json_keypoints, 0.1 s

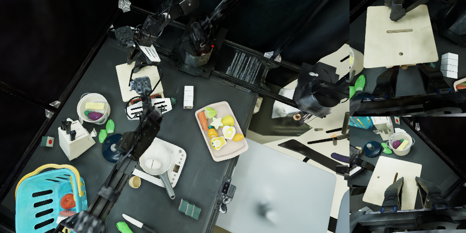R 178 -258 123, 40 56 -72, 81 -58 0, 33. L 82 -178 64, 40 -53 -75, -79 -61 1, 47. Camera -108 -1 700, 11 -24 -96, -91 -41 0
{"right": {"points": [129.5, -325.7, 209.4, 156.4, -242.8, 122.8, 199.5, -273.6, 122.9]}, "left": {"points": [34.7, -114.9, 154.4, 55.6, -198.8, 64.7, 108.6, -157.8, 63.7]}}

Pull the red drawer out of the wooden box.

{"right": {"points": [127.9, -326.8, 205.2, 152.7, -246.0, 116.1, 195.4, -276.0, 116.1]}, "left": {"points": [47.3, -114.9, 147.9, 70.5, -197.1, 57.4, 122.1, -155.8, 57.2]}}
